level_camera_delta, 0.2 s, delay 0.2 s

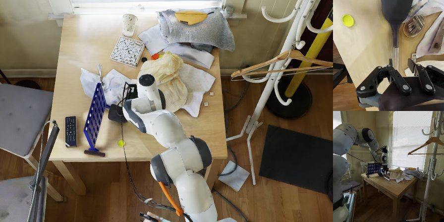R -83 1748 866, -2 100 4, 17 -3 99, 45. Camera 1835, 0 89 45, 100 0 0

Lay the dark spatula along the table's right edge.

R495502500496499498501
